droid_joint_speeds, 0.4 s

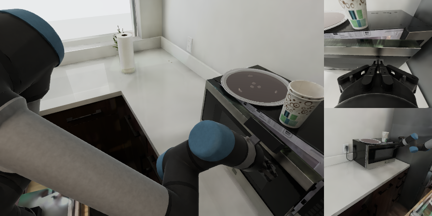R joints -205 -63 102 -175 -68 -20, 759 -110 250, 76 5 -64, 7 -100 0, 1. Camera 386 -333 705, 22 75 -62, 96 -29 0

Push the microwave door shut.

[0.01, 0.09, -0.15, 0.08, 0.05, -0.06, 1.00]
